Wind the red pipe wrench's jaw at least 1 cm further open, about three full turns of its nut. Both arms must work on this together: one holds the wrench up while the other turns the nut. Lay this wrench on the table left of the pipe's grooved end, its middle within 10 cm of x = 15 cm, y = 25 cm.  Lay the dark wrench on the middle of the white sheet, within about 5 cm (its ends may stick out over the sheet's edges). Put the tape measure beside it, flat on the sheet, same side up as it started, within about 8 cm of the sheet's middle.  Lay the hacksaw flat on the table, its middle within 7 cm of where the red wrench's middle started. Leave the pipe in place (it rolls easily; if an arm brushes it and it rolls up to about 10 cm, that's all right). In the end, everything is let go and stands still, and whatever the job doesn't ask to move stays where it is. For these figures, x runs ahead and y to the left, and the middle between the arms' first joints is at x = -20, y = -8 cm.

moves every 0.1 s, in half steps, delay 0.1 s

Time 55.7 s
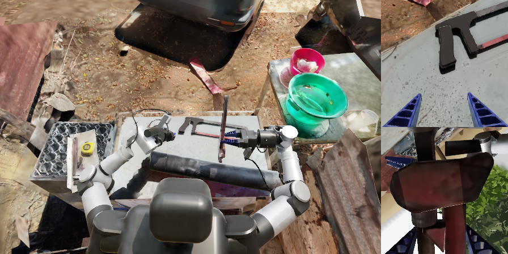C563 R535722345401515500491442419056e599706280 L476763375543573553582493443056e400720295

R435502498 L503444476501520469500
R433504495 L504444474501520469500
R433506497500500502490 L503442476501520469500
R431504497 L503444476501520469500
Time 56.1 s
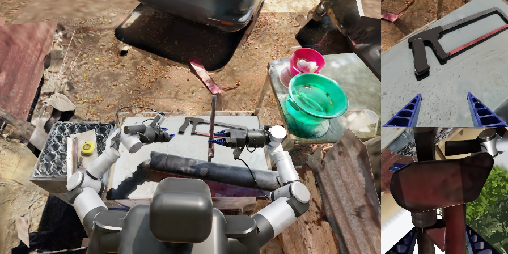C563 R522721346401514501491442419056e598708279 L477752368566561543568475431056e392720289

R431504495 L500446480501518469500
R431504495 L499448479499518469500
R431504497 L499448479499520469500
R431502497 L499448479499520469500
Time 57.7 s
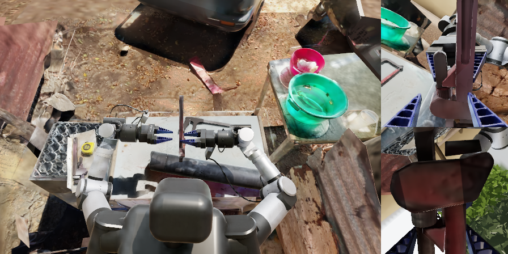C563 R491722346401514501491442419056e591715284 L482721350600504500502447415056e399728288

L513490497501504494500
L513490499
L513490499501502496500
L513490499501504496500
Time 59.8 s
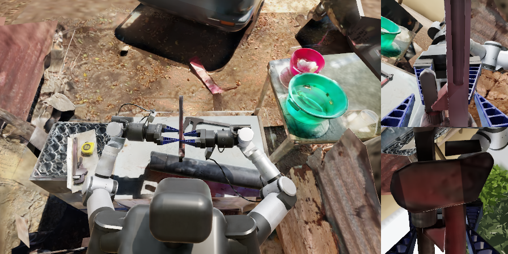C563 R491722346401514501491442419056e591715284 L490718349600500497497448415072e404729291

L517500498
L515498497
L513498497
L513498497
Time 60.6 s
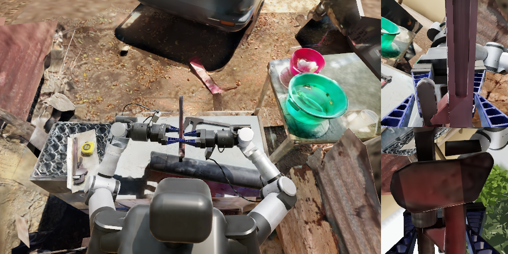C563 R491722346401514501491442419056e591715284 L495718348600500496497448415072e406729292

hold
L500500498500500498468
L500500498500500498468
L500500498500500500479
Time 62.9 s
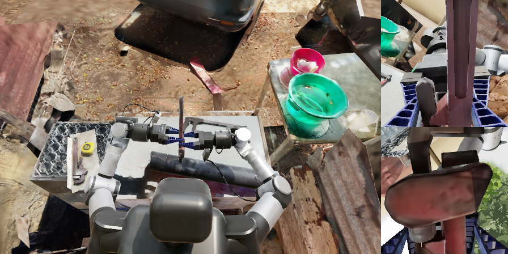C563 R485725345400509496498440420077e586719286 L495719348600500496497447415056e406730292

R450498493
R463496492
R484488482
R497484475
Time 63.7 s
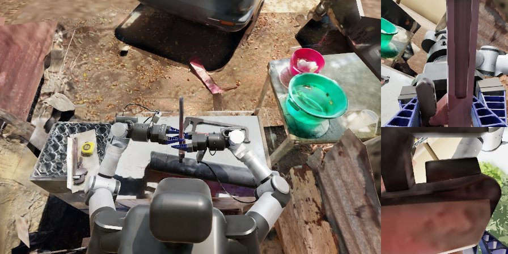C563 R482723342401510496497441420079e587719285 L495718347600499495496448415056e406730292

R534494493 L499506506
R534494493 L497506503
R534494495502496500500 L497504503
R534494495 L497504503
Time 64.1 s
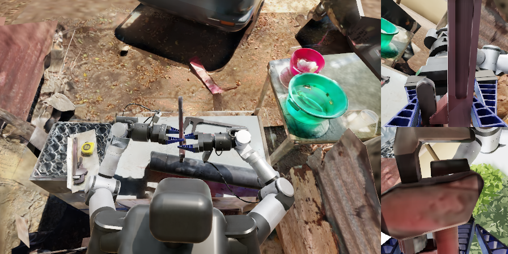C563 R489724341401511496497442419080e589717284 L495718348600499495496448415055e406730292

R523502509 L497504503
R510510521 L497504503
R469508518
R439506507 L503498495
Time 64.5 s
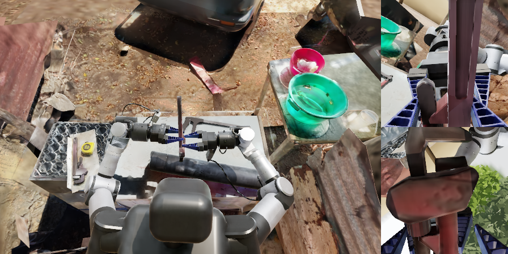C563 R491725345401510495498442418079e587718285 L495719349600500497498448415055e406730292

R423502497e463520518 L503498495
R448500496e473516512 L503498497
R466492495
R474492496
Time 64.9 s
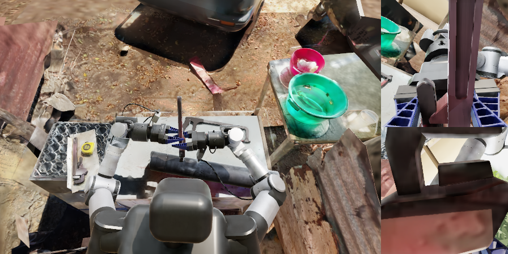C563 R480725344401510495498442419079e583720288 L495719348600500497497448415055e406730292

R482486482
R495486474
R518492484
R529496488 L499502504
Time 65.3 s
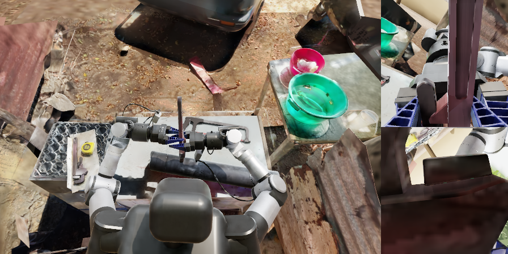C563 R479723342401511496497442419079e584720287 L495718347600499495496448415055e406730292

R535496491502496500500 L497504505
R534496493 L497504505
R535494498 L496506507
R535494498502498500500 L497506505
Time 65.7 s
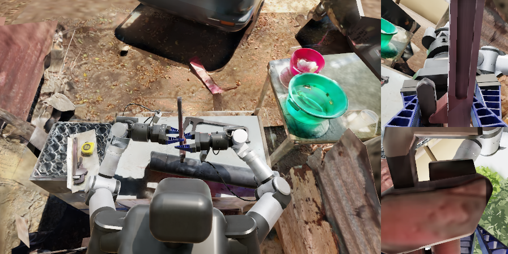C563 R486724341401511495498443418080e587719285 L495718347600499495495448415055e406730292

R536494496 L497504505
R534494495 L497504503
R523502509 L497504503
R510510521 L497502503
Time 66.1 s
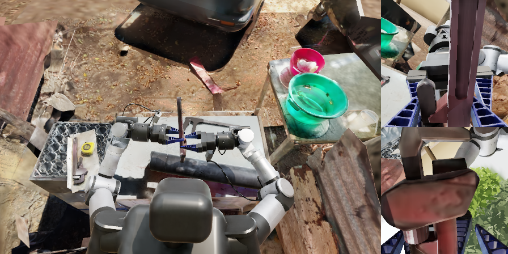C563 R493724342401512494498443418079e588718284 L495719348600500496497448415055e406730292

R469508518
R439506507 L503496495
R423502497 L503496495
R448500496 L503496495
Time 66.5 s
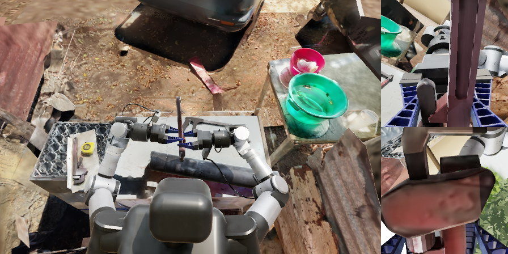C563 R483725345401511495498443418079e584719287 L495719349600500497498447415055e406730292

R465496492 L501496496
R471496492 L501498496
R482490480
R497486475
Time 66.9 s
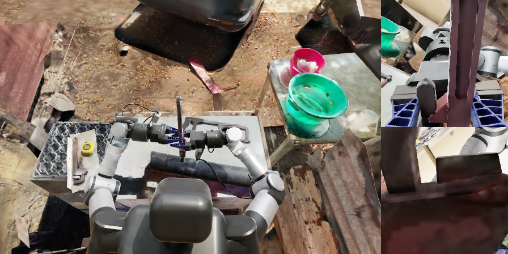C563 R478724343401511494499444417079e583720288 L495719348600500496497448415055e406730292

R518492484500500498500e514506483
R529496490e511506486 L499502504
R534494495502498500500 L498504508
R534494495 L499504506
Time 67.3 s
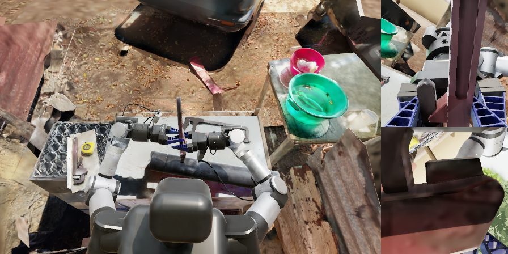C563 R483724342401512494498444417079e585720286 L495718347600499495495448415055e406730292

R536494496 L497504505
R536494496 L497504505
R536494496502498500500 L497504503
R534494495 L497504503
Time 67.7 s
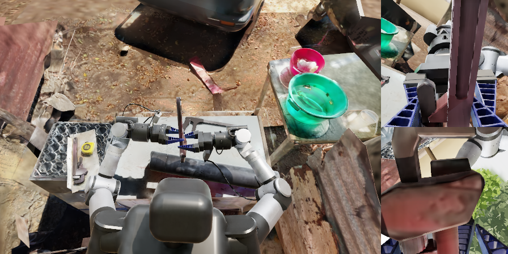C563 R490724342401513495497445417080e587719284 L495718347600499495496448415055e406730292

R523502509 L499504504
R509512523 L499504504
R469508518
R439506507 L501496496
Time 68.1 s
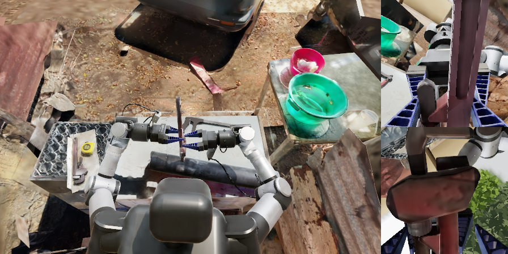C563 R491725345401513495497445416079e586719286 L495719349600500497498447415055e406730292

R423502495 L501496496
R448500495 L501496496
R465496492 L501498496
R471496493
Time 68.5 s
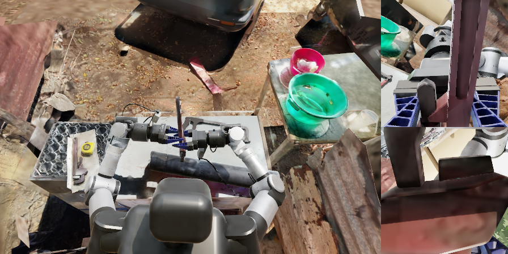C563 R480725345401513495498445416079e582721288 L495719348600500497497447415055e406730292

R482490482
R497486475
R518492482e514506485
R529496490502498500500e509506488 L499502504
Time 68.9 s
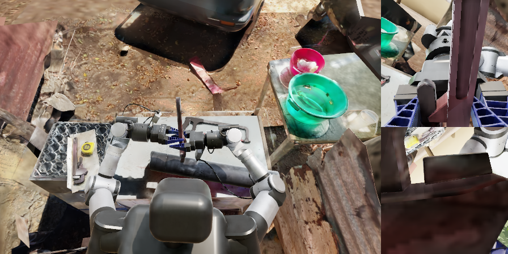C563 R479724342401513495497445416079e583721287 L495718347600499495495448415055e406730292

R534496495 L498504508
R534496495 L499504506
R536494496502498500500 L499504506
R534494495 L499502504
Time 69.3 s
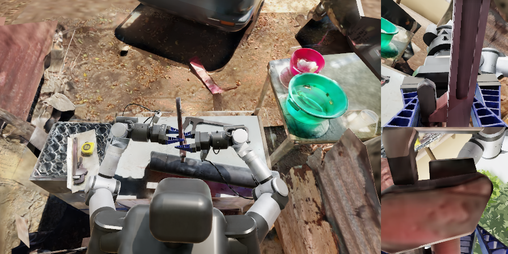C563 R486724342401513494497446416080e586721285 L495718347600499495496448415055e406730292

R534494495 L499502504
R530494496 L499502504
R522492495502496500500
R511498498
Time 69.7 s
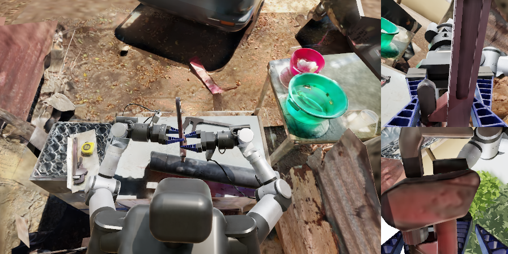C563 R492724342401514494497447415080e587720284 L495718348600500496496448415055e406730292

R504504501
R499506504
R499506504
R499508504 L501498496
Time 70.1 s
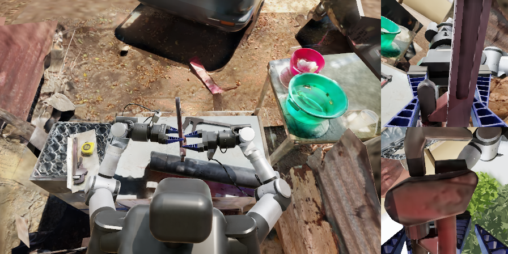C563 R493725343401514493499448415079e587720284 L495719349600500497497448415055e406730292

R499510506 L501498496
R499508504 L501498496
R498504502 L501498496
L501498496
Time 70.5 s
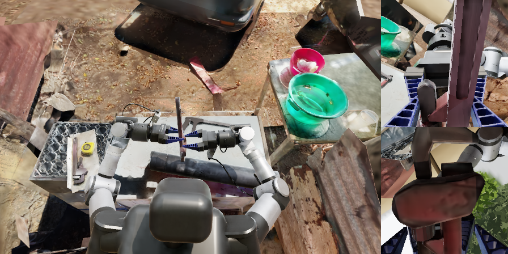C563 R493726344401513493499447415079e585720285 L495719349600500497497448415055e406730292

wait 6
R471500502
R440500503
R424498499498498498500
R453498498
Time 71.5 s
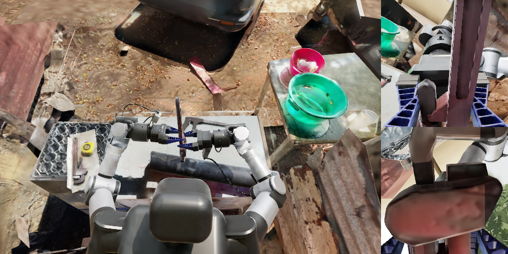C563 R483727344401514493498447415079e583721287 L495719348600500496497448415055e406730292

R471494493
R475496492
R484490482
R499484475
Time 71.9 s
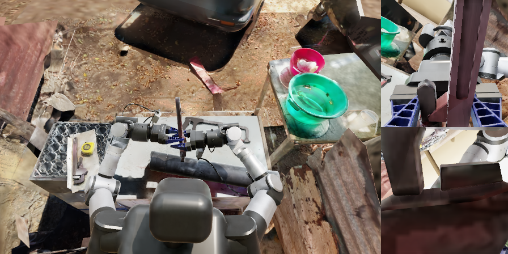C563 R478725343401514492499447415079e581721288 L495719348600500496497448415055e406730292

R520490484
R530494492 L499502504
R536494496502498500500 L498504508
R537494498 L496506507
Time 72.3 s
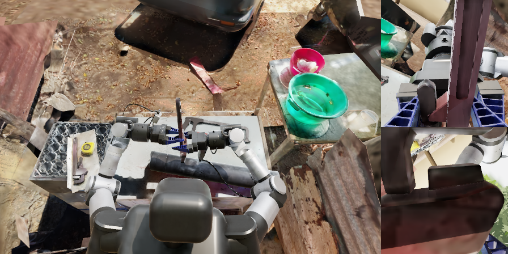C563 R483725341401515492498448415079e584721286 L495718347600499495495448415056e406730292

R537492498 L496504507
R537492498 L497504505
R537492498502500500500 L497504505
R537492498 L499504506
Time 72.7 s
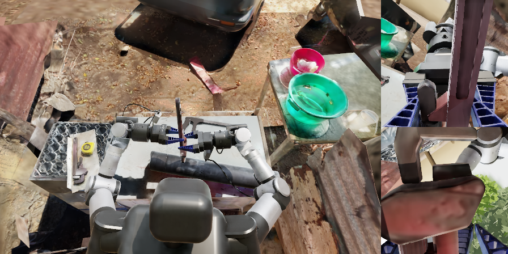C563 R490725341402516493498448414080e586720285 L495718347600499495496448415056e406730292

R524500512e493504505 L499504506
R512510527e475508519 L499502504
R473508521
R443504510 L501496496
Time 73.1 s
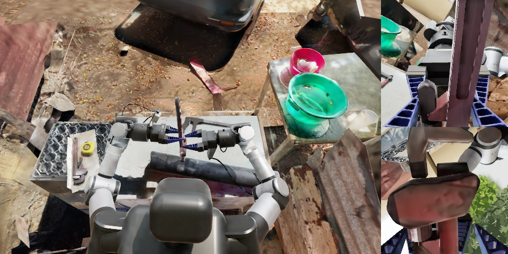C563 R491726345401516493498449414079e584721286 L495719349600500497498448415056e406730292

R425502496 L501496494
R449500497 L501498496
R468496495 L503498497
R473496494
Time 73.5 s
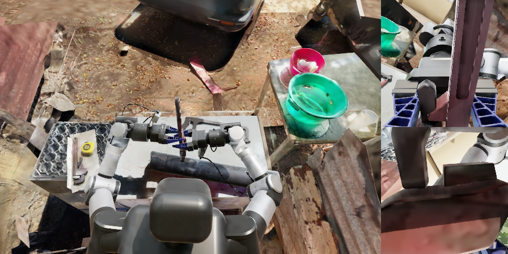C563 R481726345401515493498449414079e580722288 L495719348600500497497448415056e406730292

R484490480
R500486473
R520490484
R531492490502498500500 L499502504
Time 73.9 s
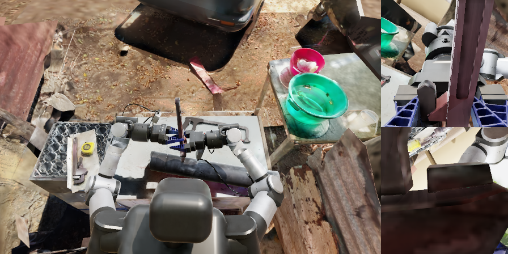C563 R479725342401516493498449414079e582722287 L495718347600499495496448415056e406730292

R536494496 L497504505
R537494498 L496506507
R537494500 L496506507
R537494500502500500500 L497506505
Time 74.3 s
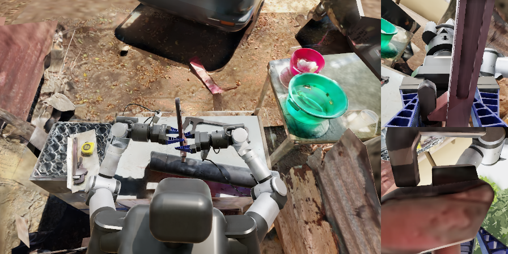C563 R486725341402516493498449414079e585721285 L495718347600499495496448415056e406730292

R537492498 L497504505
R537492498 L497504503
R524500512 L497504503
R513508525
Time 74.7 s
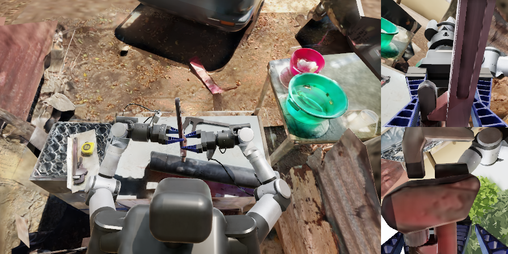C563 R493725342402516493498450413079e586721285 L495719348600500496497448415056e406730292

R473508521
R441506507e464518516 L503496495
R425502496e462520516 L503494495
R451496499 L503496495
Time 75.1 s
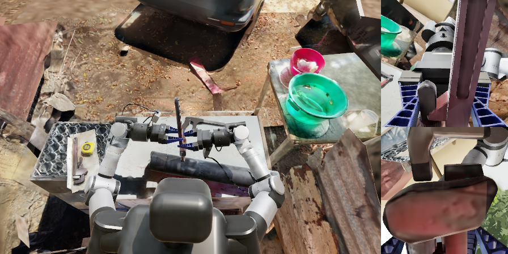C563 R484727345402516493498450413079e581722288 L495719349600500497498447415056e406730292

R470496495 L503496497
R473498492
R484490482
R500486473
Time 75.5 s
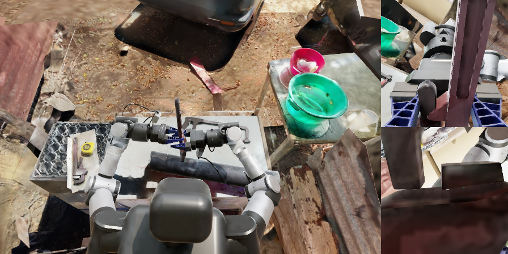C563 R478726343402516492499450413079e579723288 L495719348600500497497447415056e406730292

R520490484502498500500
R530494492
R535494498 L497504505
R539494499 L496506507
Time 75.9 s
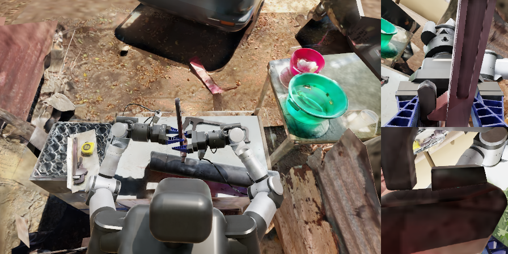C563 R483725341402516492499451413079e582723286 L495718347600499495495448415056e407730292

R539494499502500500500 L497506505
R537494498 L497504505
R537492498 L497504503
R537492498 L497504503
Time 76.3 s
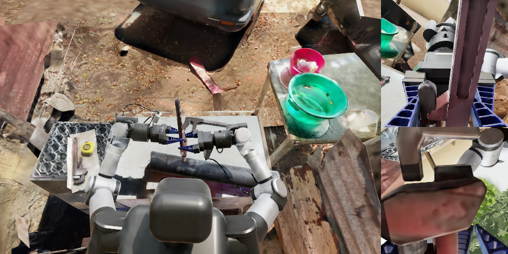C563 R490725342402517492499452412080e584722285 L495718347600499495496448415056e406730292

R524500513 L497504503
R512508527 L497504503
R472508523
R441506507 L503498497
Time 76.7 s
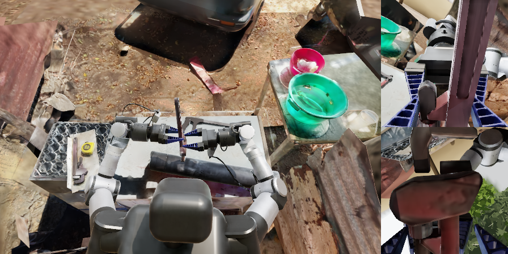C563 R491726345402516493499452412079e583722287 L495719349600500497498448415056e406730292

R425504496 L503498497
R450500495 L503498497
R469498493
R473496494
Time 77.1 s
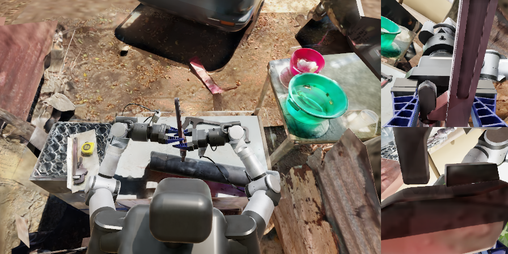C563 R481726345402516492499452412079e579723289 L495719349600500497497448415056e406730292

R484492482
R500486473e512510482
R520490482502500500500e515508481
R530492492
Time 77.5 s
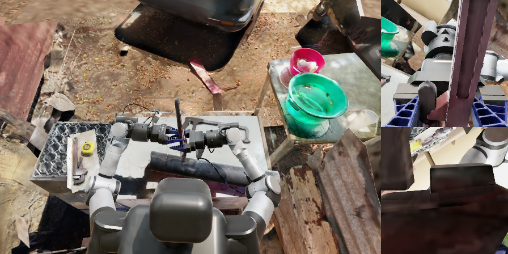C563 R479725342402516492499452412079e580724287 L495718347600499495496448415056e406730292

R538494496 L497504505
R539494499502500500500 L496504507
R537494500 L496506507
R537494500 L497504505
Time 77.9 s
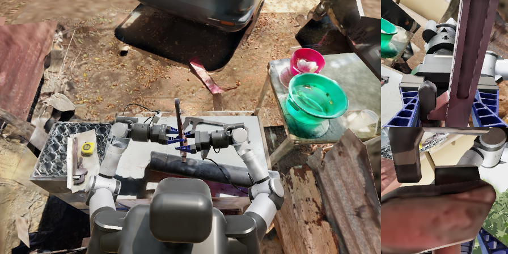C563 R486725341402517492499454411079e583724285 L495718347600499495495448415056e407730292

R537492500 L497504505
R533492499 L497504505
R523492497502498500500 L499502504
R514500501
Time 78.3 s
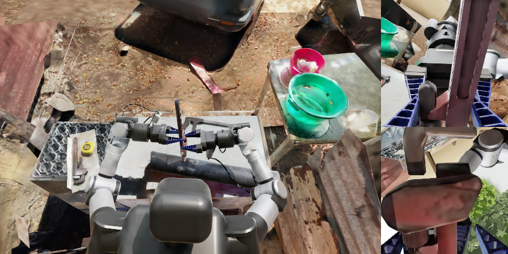C563 R492725342402517493499454411079e584723284 L495718348600500496496448415056e406730292

R507504506
R503504507
R501506506
R500508508 L501498496
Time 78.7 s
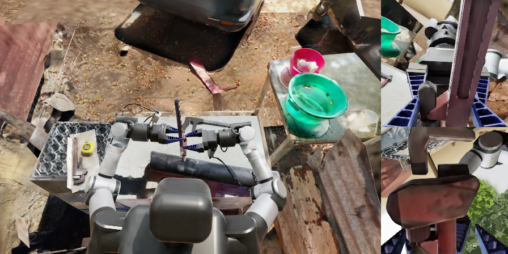C563 R493726343402517492500455411079e584722285 L495719349600500497497448415056e406730292

R500510508 L501498496
R501506506
R502504502
hold
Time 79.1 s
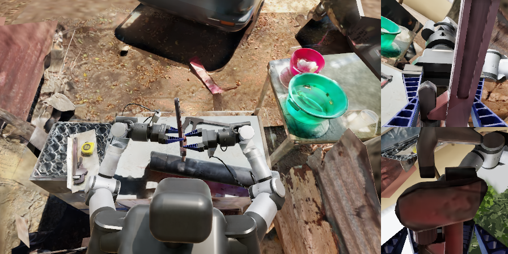C563 R493727344402517492500454411079e582723286 L495719349600500497497448415056e406730292

hold
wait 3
R471498502498500500500
R440496503496500499500
R422492499496498499500
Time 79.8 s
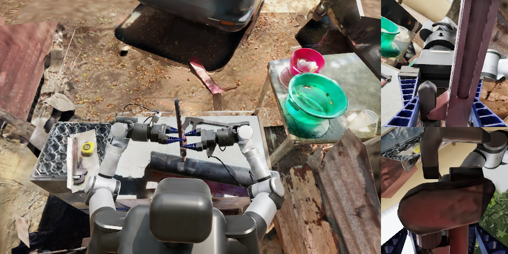C563 R488727345402517492499453412079e581723287 L495719348600500496497448415056e406730292

R449494499
R469496493
R475496492
R484490480
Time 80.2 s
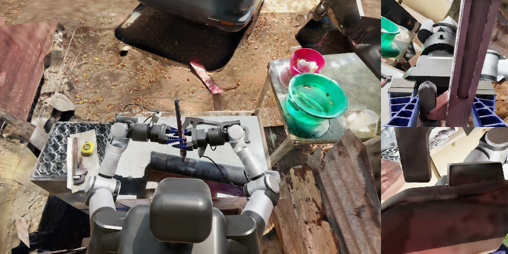C563 R479726344402517491499452412079e578724289 L495719348600500496497448415056e406730292

R498486473
R518490482
R530492492 L499502504
R537494498 L496504507
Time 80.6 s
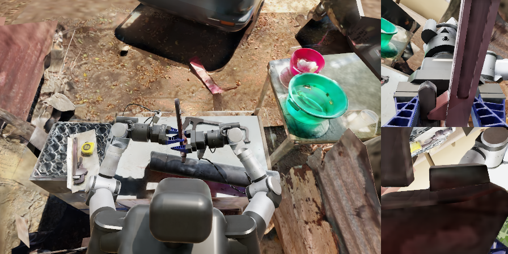C563 R481725341402518492499452412079e580724287 L495718347600499495495448415056e407730292

R537492498 L496504507
R537492498 L497504505
R537492498502500500500 L497504505
R537492498 L499504506
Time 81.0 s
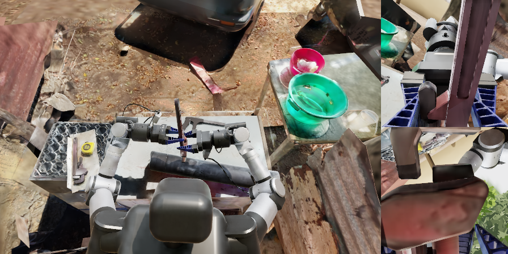C563 R488725342402518492498453412080e583723285 L495718347600499495496448415056e406730292

R537490498 L499502504
R524498512
R510506527
R470506522
